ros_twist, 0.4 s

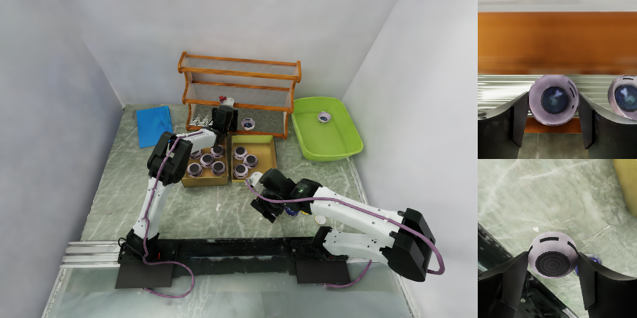R 141 -131 76, 27 32 -91, 82 -58 3, 64. L 583 37 53, 90 -10 -42, -11 -99 -1, 64. Camera -129 6 854, 53 -3 -85, -2 -100 2

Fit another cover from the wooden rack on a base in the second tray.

right_twist: {linear: {x: 0.228, y: 0.001, z: 0.095}, angular: {x: -0.10, y: -0.23, z: 0.69}}
right_gripper: {position: 0.050}
left_twist: {linear: {x: 0.000, y: 0.000, z: 0.000}, angular: {x: 0.00, y: 0.00, z: 0.00}}
left_gripper: {position: 0.050}
